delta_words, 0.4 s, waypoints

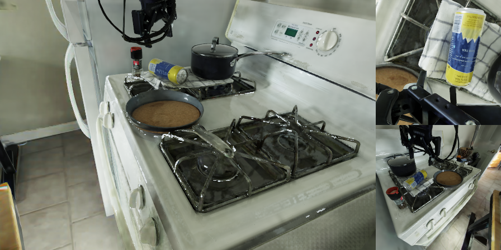R -77 174 728, 12 98 14, 60 -18 78, 87. Camera 350, 2 54 84, 100 -4 0

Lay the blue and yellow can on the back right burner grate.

R right 14 away 24 tipaway 1 cw 5 tipright 1
